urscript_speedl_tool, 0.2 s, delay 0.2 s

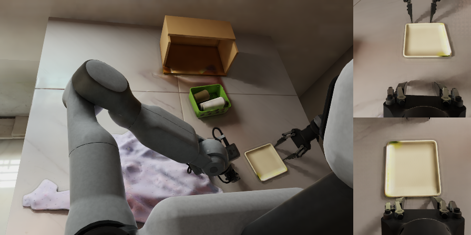R 600 844 434, -31 94 -14, -40 0 92, 60. L 393 847 353, 60 76 25, 39 0 -92, 60. Camera 857, 17 83 53, 98 -21 0

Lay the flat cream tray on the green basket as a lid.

speedl(in_tool([0.099, 0.012, 0.034, 0.01, 0.02, 0.03]), a=5) # right
rq_move(85) # right
speedl(in_tool([0.000, 0.000, 0.000, 0.00, 0.00, 0.00]), a=5) # left
rq_move(84) # left
